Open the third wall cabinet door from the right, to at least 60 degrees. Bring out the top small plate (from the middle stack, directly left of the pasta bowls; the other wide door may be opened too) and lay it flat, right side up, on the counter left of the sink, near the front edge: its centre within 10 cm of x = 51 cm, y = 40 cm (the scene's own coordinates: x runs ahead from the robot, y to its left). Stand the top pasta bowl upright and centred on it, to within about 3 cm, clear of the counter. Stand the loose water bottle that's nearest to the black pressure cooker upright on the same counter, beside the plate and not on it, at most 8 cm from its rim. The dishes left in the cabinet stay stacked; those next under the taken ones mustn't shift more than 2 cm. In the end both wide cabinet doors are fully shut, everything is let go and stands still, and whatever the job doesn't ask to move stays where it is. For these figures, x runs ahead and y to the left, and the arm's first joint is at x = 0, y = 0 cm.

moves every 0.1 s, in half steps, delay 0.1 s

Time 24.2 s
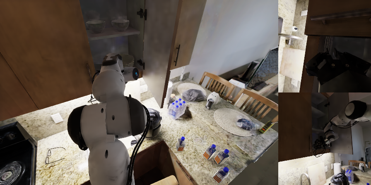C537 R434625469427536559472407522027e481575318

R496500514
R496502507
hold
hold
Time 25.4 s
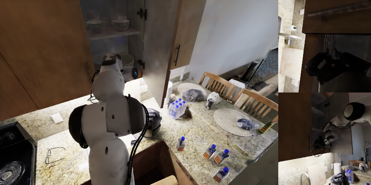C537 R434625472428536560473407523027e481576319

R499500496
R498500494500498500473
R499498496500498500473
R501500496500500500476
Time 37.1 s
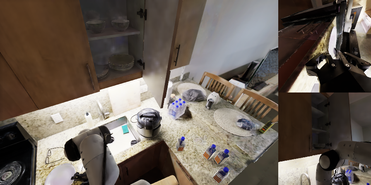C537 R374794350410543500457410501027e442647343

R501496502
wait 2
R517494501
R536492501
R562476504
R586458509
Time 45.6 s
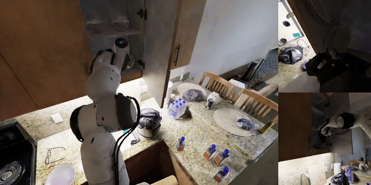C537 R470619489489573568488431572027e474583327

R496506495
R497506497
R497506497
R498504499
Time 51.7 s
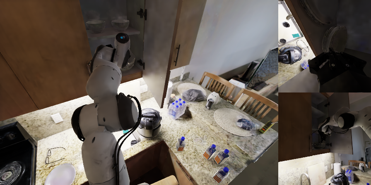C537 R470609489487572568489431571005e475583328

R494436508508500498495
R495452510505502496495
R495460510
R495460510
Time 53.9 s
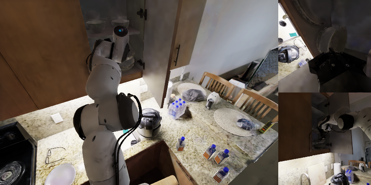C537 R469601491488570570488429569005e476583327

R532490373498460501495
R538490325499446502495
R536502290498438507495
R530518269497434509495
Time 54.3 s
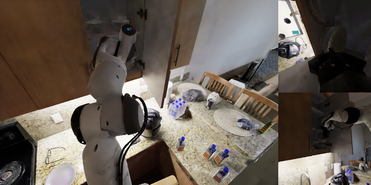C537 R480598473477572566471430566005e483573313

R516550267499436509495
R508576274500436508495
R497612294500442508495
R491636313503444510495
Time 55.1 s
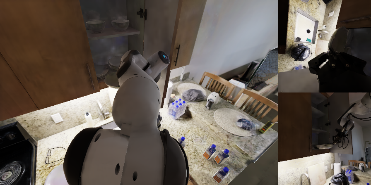C537 R487629428449574544444433549005e497564283

R435666397507462508495
R421662407507464508495
R403656417509466508495
R394654426506468506495
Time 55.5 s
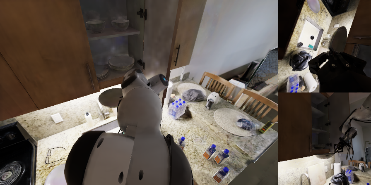C537 R478654413440573533437432537005e498564283

R383650433506470506495
R378648437506472505495
R375646440505474503495
R372644439505476503495
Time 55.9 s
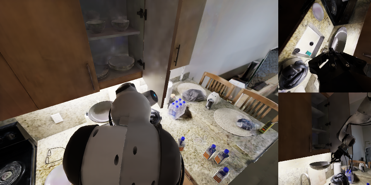C537 R458678403433571522433430525005e492565291

R369640436504478501495
R369638434504478501495
R370636431504480499495
R371634429504482499495
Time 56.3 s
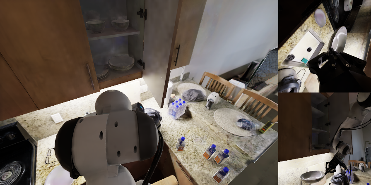C537 R440695395431571515432429518005e483567300

R375634426504484499495
R378634422504484499495
R382634421504486499495
R383634425504486499495
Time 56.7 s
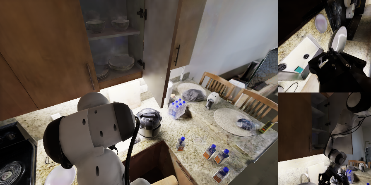C537 R420713383429570508431429511005e470573309

R383636427504488499495
R385638426504490499495
R389642425505490496495
R391646425505490496495
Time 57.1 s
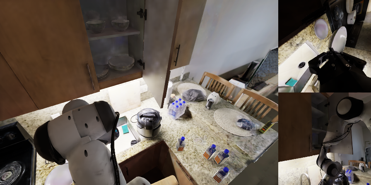C537 R401731371428569503431428506005e456583316

R395652425505492496495
R400656428505494496495
R408664432505494494495
R415670434503496495495
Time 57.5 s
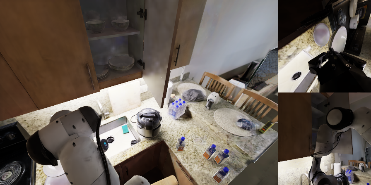C537 R384751359428569500431428503005e441597321

R434666447503498495495
R450660459505498494495
R475636479505500496495
R493612492505502496495
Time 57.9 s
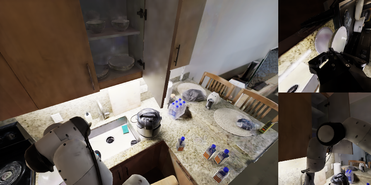C537 R373775351429570498430429501005e429616323

R504588501
R507574504
R507548502
R508530500
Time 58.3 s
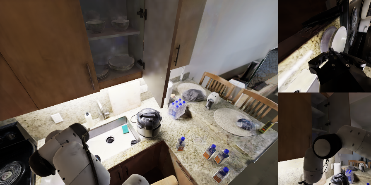C537 R373785351429571498429429501005e426626324

R510514497
R513508496
R517506493
R519506492
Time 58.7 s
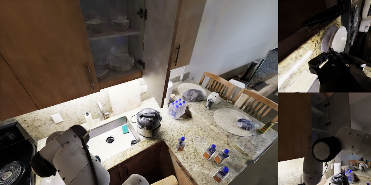C537 R372786352429570499430429501005e426628324

R518506490
R515504489
R515504489
R512502490
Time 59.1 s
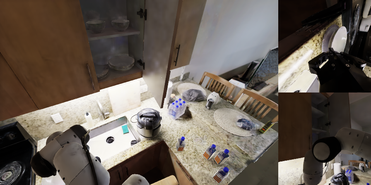C537 R373786352429570501430429500005e426628324

R508500493
R505500494
R503498497
R503498497
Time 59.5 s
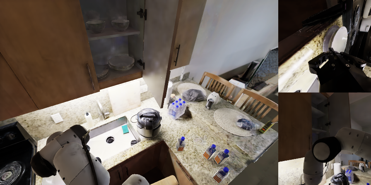C537 R374786351429571501429429501005e426628324

hold
hold
hold
hold
hold
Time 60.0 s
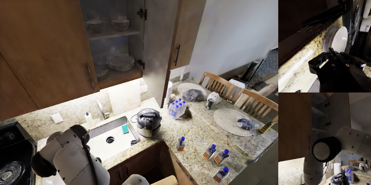C537 R375786351429571500429429501005e426628324

hold
R498498501500500500519
R498498501500500500519
R498498501500500500518
R499500502500500500508
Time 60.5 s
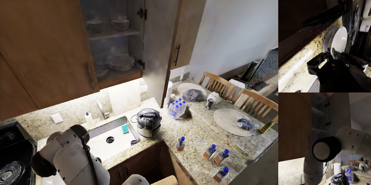C537 R374786351429571500429429501024e426627324

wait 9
R516484499
R535466500
R564442505
R588418513
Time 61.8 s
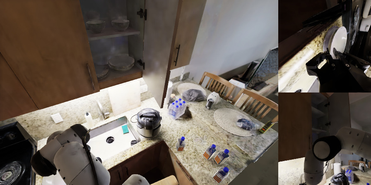C537 R379784351430572500428430502024e429623326

R617394527502500506500
R636376535501502510500
R650368540502504512500
R655364540502506512500
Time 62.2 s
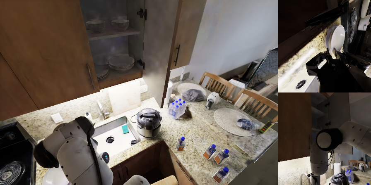C537 R398770358429571502429429502024e438611328

R652362539502508514500
R647364536500510515500
R645364535500510515500
R643366536501512516500
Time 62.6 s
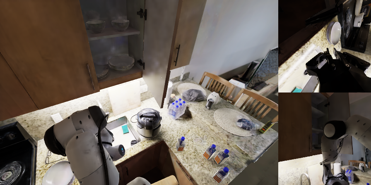C537 R422754365426568505433426505024e452597330

R641368538501514516500
R640368541501516516500
R638370541501516516500
R636370542501518516500
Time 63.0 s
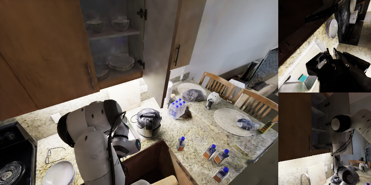C537 R445738372424563511437423508024e467586328

R638370541501518516500
R638370541499518517500
R640370541500518515500
R640372541500518515500
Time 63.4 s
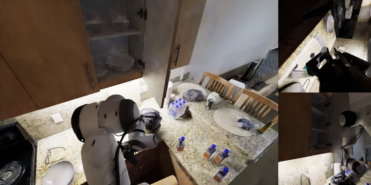C537 R465724377422560517441420512024e480579323

R641372538500516515500
R642372540500516515500
R645374541502514512500
R646374541501514510500
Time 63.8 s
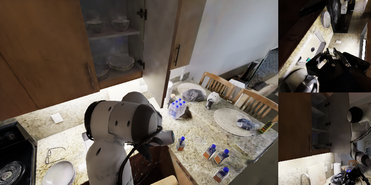C537 R490705382420555526448416515024e492573315

R648374538499512509500
R648374534499512509500
R650374531498510507500
R649374529498510507500
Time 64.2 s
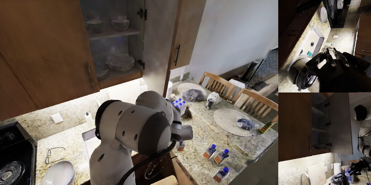C537 R512688387421551533452414517024e499571310

R649372528497508505500
R648372526495506504500
R644370527494504502500
R642372527492504502500
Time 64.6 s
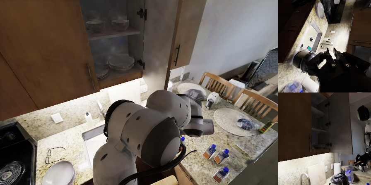C537 R532671389421549538455413518024e504571308

R636372534492502500500
R631372539489502499500
R612368560489500499500
R596364579489500499500
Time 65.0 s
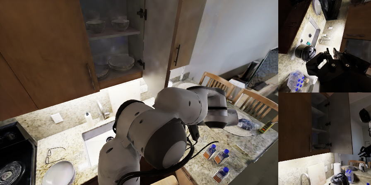C537 R551651392423548542456413520024e509573310

R551372610492498500500
R513386632492496500500
R480420625492496500500
R463448612492494500500
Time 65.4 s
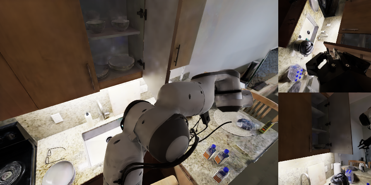C537 R557631408424550542455413522024e512576315

R469474575492494502500
R481490546494496502500
R490496528
R493494519
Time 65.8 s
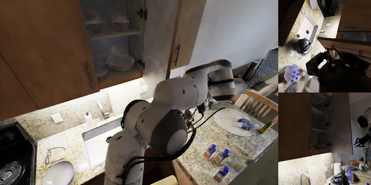C537 R555630413424551540454414522024e512578318

R493492519
R493492519
R493494517
R495498510
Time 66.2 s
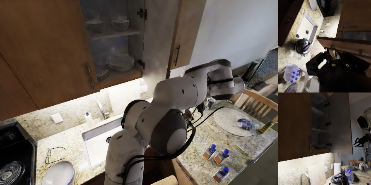C537 R554628415423550540455413523024e512579319

R499502504
hold
hold
hold
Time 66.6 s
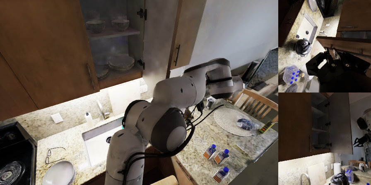C537 R554629416423550539455414523024e513579320

R498496499
R498498499
R496498499
R496498499
R496498499
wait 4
R486498494
R474498491
R462500486
R457504484
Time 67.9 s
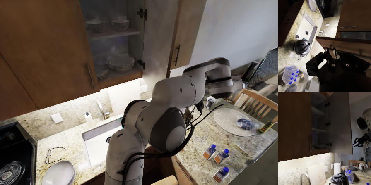C537 R551627416422549539456413522024e511578318

R452508479499506498500
R446510473499508496500
R432510469497512497500
R417506463497512497500
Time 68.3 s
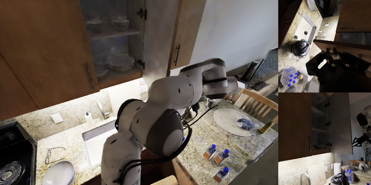C537 R544628414424550542456414524024e506573310

R393504460497514497500
R368504457497516497500
R338504458497518497500
R316500458499518498500
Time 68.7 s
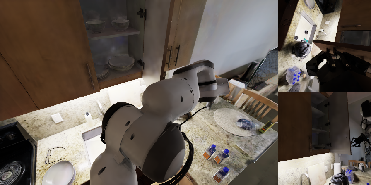C537 R531629413431554548457416531024e503566291

R297498464499518498500
R288496469499518496500
R289498481498520494500
R295498494498520492500
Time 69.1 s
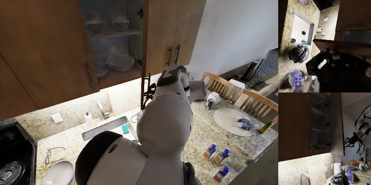C537 R507629413436554554460416537024e501564273

R306500509498520492500
R315500525498522492500
R326504545498524494500
R333504562498526492500
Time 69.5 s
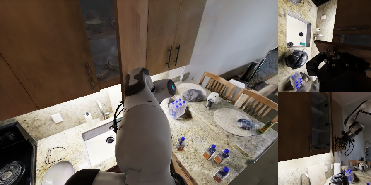C537 R476628417445557561463418544024e498564265

R341506582498526492500
R348508599496526493500
R364506615496524495500
R376506628496522495500
